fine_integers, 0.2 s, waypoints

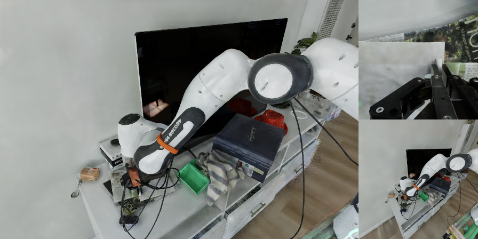R 512 478 36, 0 -1 -100, 8 100 -1, 8. Camera -54 601 727, 75 -39 -53, -45 -89 2
51179,47760,3554,1246,31383,-143,836

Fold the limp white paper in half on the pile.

50538,47967,4961,1278,31414,-140,30
